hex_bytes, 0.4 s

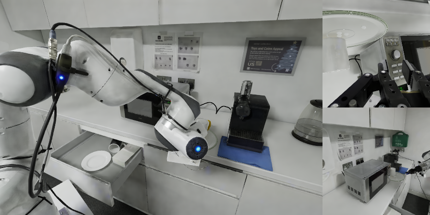R 83 456 674, -5 45 89, -98 -18 3, 28. Camera 580, 0 42 91, 100 1 0

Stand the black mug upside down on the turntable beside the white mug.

88DA2B90879D805880A91
